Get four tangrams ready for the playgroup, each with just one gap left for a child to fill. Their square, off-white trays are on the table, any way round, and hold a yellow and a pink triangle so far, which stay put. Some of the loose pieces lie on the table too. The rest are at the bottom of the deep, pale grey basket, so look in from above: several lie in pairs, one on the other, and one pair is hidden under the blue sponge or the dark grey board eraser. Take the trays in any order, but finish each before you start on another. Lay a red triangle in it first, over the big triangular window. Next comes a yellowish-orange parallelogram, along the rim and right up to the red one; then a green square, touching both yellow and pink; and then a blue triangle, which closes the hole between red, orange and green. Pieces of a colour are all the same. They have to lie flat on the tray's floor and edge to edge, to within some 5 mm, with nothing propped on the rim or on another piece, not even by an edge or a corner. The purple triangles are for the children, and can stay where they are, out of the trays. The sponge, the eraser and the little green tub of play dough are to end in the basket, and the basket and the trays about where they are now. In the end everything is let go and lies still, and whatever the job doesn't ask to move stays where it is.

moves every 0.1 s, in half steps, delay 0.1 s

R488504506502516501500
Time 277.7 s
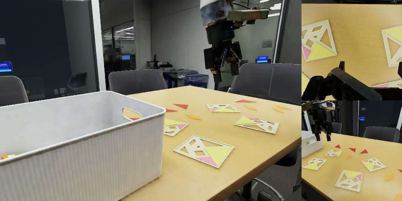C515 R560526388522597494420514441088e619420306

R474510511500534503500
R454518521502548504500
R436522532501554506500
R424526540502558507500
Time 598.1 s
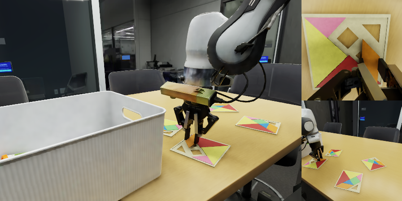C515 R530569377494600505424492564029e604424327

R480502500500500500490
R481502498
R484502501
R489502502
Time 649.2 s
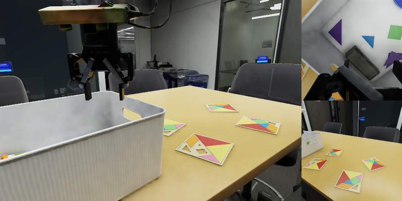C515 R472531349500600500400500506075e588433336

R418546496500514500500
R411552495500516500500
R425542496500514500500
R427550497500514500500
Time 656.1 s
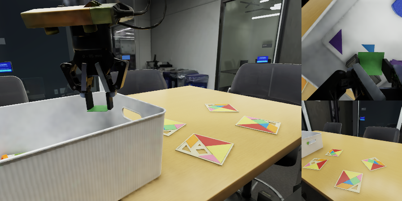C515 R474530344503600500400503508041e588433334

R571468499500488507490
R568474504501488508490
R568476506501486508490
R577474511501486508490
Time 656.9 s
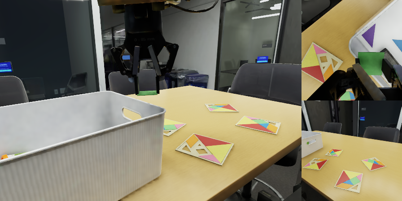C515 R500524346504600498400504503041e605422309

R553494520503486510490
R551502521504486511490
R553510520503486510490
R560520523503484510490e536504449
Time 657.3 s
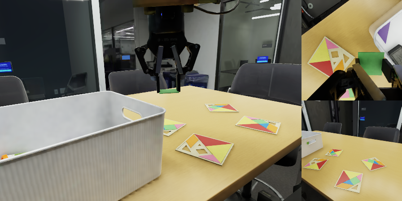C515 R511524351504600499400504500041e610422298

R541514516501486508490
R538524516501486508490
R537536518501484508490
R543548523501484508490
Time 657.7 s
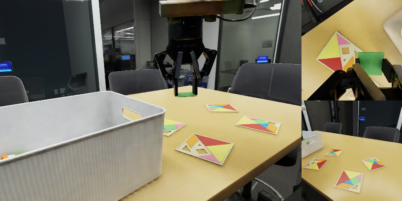C515 R521528355504600499400504497041e614422294

R528536516501486508490
R522544517501486508490
R520552517501484508490
R521566521501484508490
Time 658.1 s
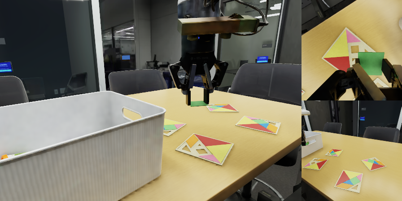C515 R529535358504600499400504494041e615422292

R511552516501486508490
R504562515500486507490
R496572515500484507490
R497586518498484506490
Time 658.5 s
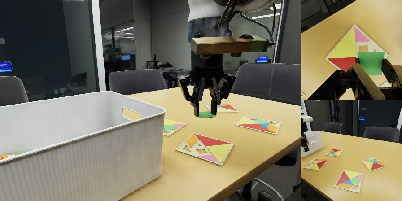C515 R535543360503600501400503491041e615422294

R492570517498486506490
R488570516498488506490
R481566515499488504490
R478566513499488504490
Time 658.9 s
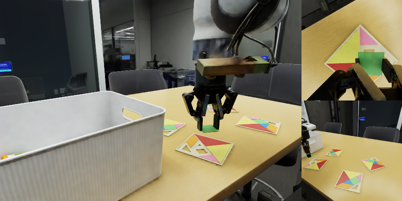C515 R538554362502600500401502489041e612421300

R477562510499490504490
R474556508499492504490
R472544507501494506490
R471534505501496506490
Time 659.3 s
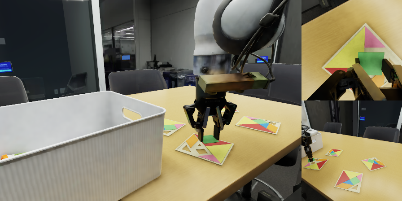C515 R539562363503600499401502486041e609421307

R469528504501496506490
R469526504501496506490
R470526503501496506490
R470526503501496506490
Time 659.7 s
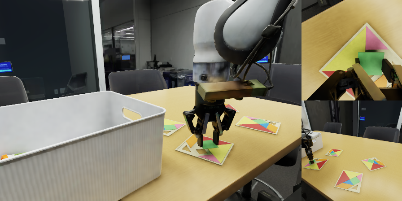C515 R539565363503600499401503486041e608422311

R470524503501496506490
R470518503501496506490
R470512503501496506490
R470508503501496506490
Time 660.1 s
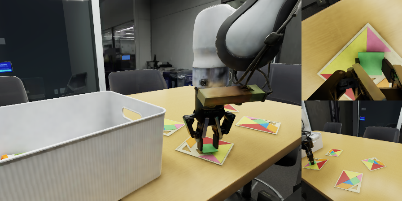C515 R539568363503600500401503486041e606422314

R470504503501496506490
R468502503501496508490
R468502503501496508490
R473502502501498506490
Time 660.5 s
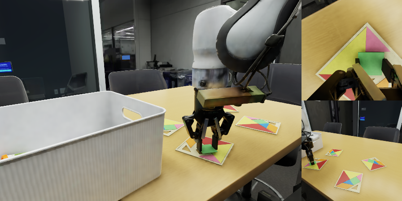C515 R538569363503600500401503486041e606422315

R482502501
R488500503
R492500504
R496500502
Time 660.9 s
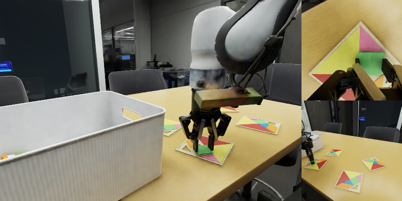C515 R535569363500600500401500485041e605422317

hold
hold
hold
hold
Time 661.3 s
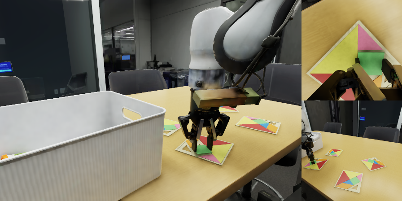C515 R535569363500600500401500485041e605423318

R503498500500500500514
R501498498500498500509
R501498498500498500509
hold
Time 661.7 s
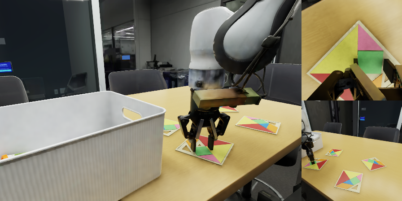C515 R535569363500600500401500485049e605423318

R501498498500498500483
R501498498500498500483
R501498498500498500485
R501498498500498500495
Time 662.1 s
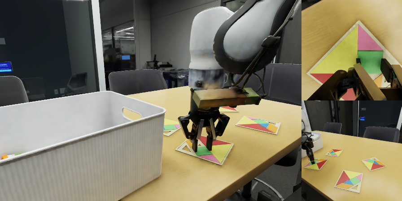C515 R535569363500600500401500485036e605423317

R503484500500498500538
R503470500500498500538
R503440500500500500538
R504414498500500497531
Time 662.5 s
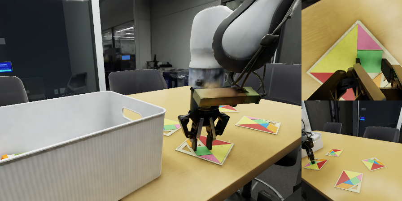C515 R535568363499600500401499485044e606422316

R504424498501500498522
R506444499501500498514
R508470499501500498505
R510488497
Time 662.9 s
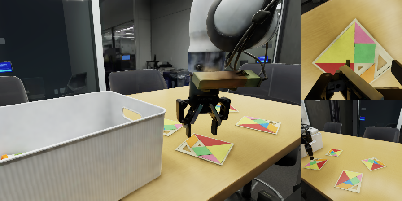C515 R534559364500600501401500484071e608422307

R510496497
R510498497
R508498496
R505498496
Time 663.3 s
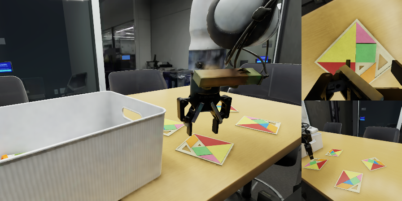C515 R535558364500600500401500485071e609421306

R502498497
hold
hold
hold
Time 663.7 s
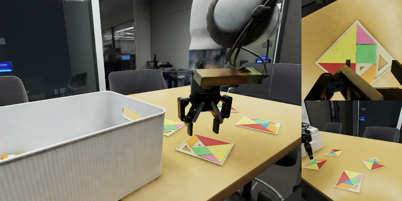C515 R535558363500600500401500485071e609421305

hold
hold
hold
hold
hold
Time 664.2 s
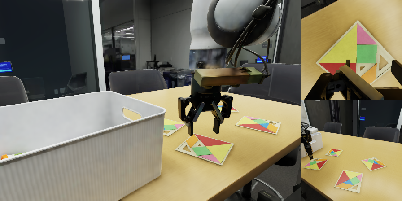C515 R535558363500600500401500485071e609421305

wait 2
R494474501500500500485
R490448500500500500485
R468412496500500500488
R446384492
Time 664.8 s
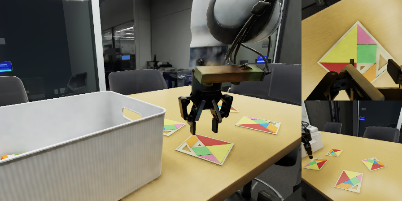C515 R535555363501600499401501485057e610421303

R422372486
R408374483
R395388480500492500500
R386402479498486499500
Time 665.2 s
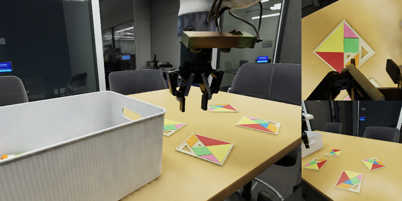C515 R527540361500600501401500483056e613422296

R388426483498482499500
R391446488498482496500
R396462491496484495500
R395474493495486496500
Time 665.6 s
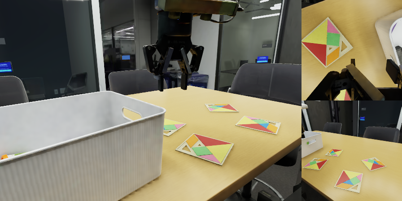C515 R511524356499600502404499471056e612422298

R389480494495486496500
R388484495495486496500
R385496493494486498500
R380506492494486498500
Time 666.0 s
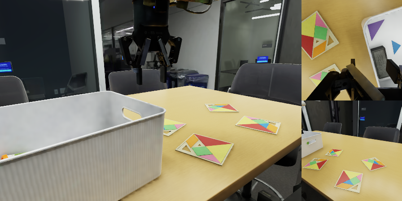C515 R500520354499600503407500463056e607422306

R380516492494486498500
R385534493494486498500
R389550494493486500500
R395560496493486500500
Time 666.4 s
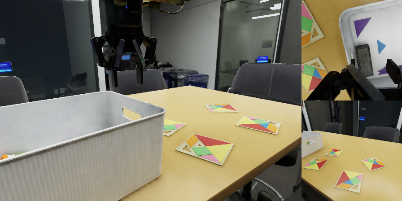C515 R487521351500600503412501453056e600424319

R406574499493488500500
R413584502494488501500
R421590505496488499500
R430598507496488502500
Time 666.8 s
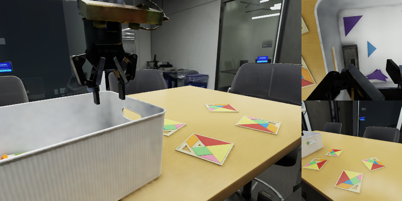C515 R477529348501600501417502444056e591430331

R436602509498486503500
R443604509499486504500
R452606511499490504500
R458606513499496504500
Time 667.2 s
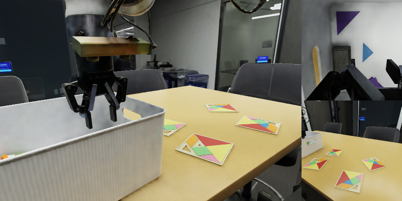C515 R471544347502600500423502436056e583437339

R462598514
R466578515
R470568513
R470558513501504506500
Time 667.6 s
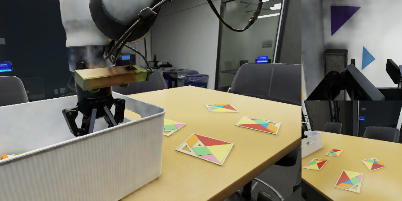C515 R469557347502600499425501434056e578443343

R472552511502506504500
R474548511502506504500
R474544511502506504500
R473540509502506504500
